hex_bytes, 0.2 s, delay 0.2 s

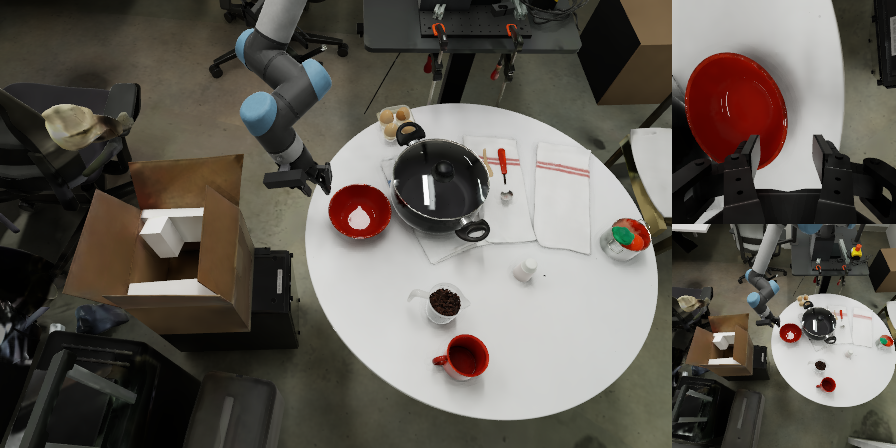R -43 975 615, 37 93 -5, -92 37 13, 42. Camera 1106, 0 88 47, 100 0 0

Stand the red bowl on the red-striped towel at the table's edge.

7FF800926800800800812
